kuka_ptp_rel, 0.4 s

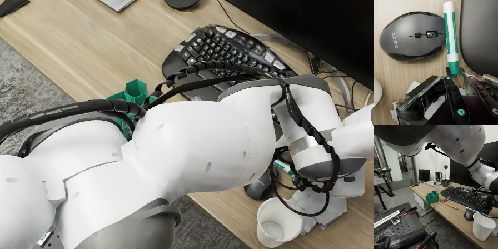R joints -18 65 -3 -62 18 123 55, 721 -202 15, 2 24 -97, 100 8 4, 18. Camera 257 -294 873, 37 37 -85, 71 -70 0

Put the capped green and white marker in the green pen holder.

PTP_REL {A1 0.18, A2 -0.37, A3 -0.10, A4 -0.66, A5 -0.01, A6 0.59, A7 0.15}
GRIP(0.0)
